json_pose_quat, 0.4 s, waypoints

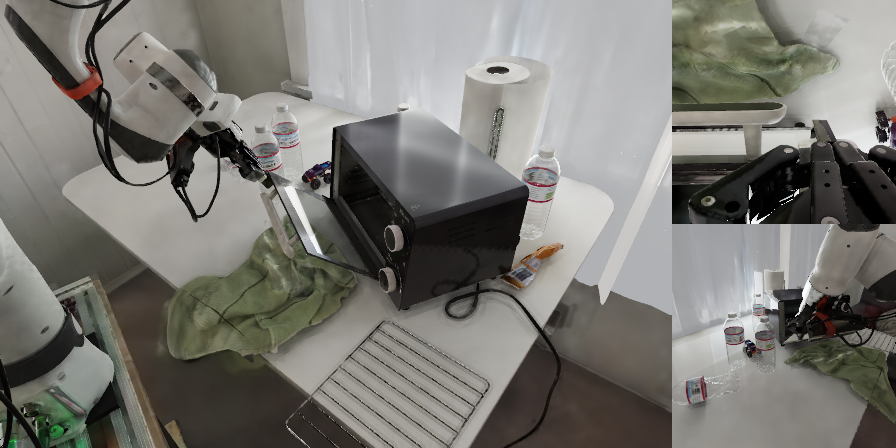R 452 152 125, 48 -15 -87, 29 96 0, 0. Camera 159 -572 608, 41 67 -62, 82 -57 -7
{"arm": {"position": [0.452, 0.152, 0.125], "rotation": [0.255, 0.141, 0.956, -0.039], "gripper": 0.000}}

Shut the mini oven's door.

{"arm": {"position": [0.516, 0.133, 0.173], "rotation": [0.248, 0.127, 0.960, -0.035]}}
